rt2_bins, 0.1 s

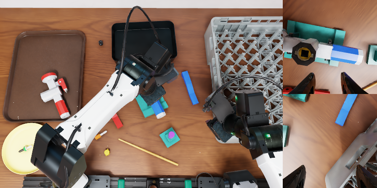R 214 -193 157, 40 22 -89, 65 -75 11, 56. L 296 8 168, 15 -22 -96, -80 -59 1, 28. Camera 29 38 898, 34 1 -94, 1 -100 0

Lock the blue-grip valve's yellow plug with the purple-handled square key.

0 131 120 132 129 125 118 97 116 124 124 129 129 125 97
